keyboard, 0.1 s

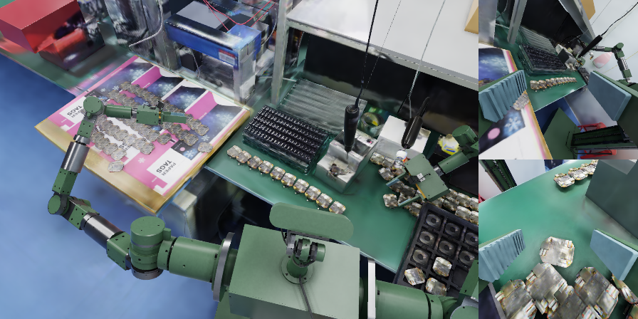R 571 1054 621, -70 69 -18, -25 -1 97, 83. L -209 871 828, 96 25 10, 24 -60 -77, 80. Camera 1119, 0 80 59, 100 0 0

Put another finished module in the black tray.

R> x1
